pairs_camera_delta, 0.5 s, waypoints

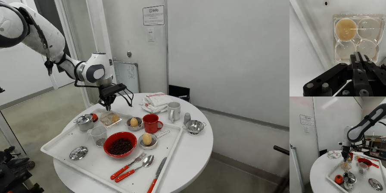R -224 75 963, 2 86 50, -74 35 -57, 0. Camera 598, -9 -88 -46

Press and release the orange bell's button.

position x=-123 y=-16 z=+36 rotation rx=-1.7 ry=+18.1 rz=+6.2
